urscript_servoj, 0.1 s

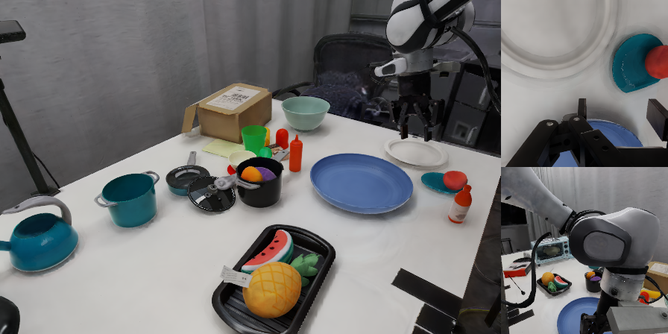R joints -21 27 -8 -104 -1 114 -100, 494 -282 111, -29 7 -95, -91 29 30, 62. Camera 315 577 500, 57 -63 -53, -75 -66 -2
servoj([-0.3648, 0.4688, -0.1374, -1.8074, -0.0109, 1.9839, -1.7495])
rq_move(74)

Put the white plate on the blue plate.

servoj([-0.3424, 0.6758, -0.0721, -1.4938, -0.1719, 1.8040, -2.0557])
